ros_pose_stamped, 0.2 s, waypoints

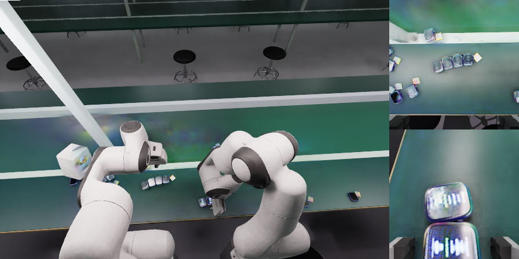R 257 -71 19, -4 37 -93, 100 3 -2, 69. L 329 233 314, 0 2 -100, -1 -100 -2, 78. Camera -113 35 1107, 63 -3 -78, -6 -100 -1
right_pose: {position: {x: 0.2574, y: -0.0710, z: 0.0193}, orientation: {x: -0.684, y: -0.704, z: -0.124, w: 0.146}}
right_gripper: {position: 0.0691}
left_pose: {position: {x: 0.3294, y: 0.2335, z: 0.3139}, orientation: {x: -1.000, y: 0.005, z: -0.002, w: 0.009}}
left_gripper: {position: 0.0780}

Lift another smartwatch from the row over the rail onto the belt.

right_pose: {position: {x: 0.2578, y: -0.0680, z: 0.0204}, orientation: {x: -0.676, y: -0.712, z: -0.128, w: 0.139}}
right_gripper: {position: 0.0629}
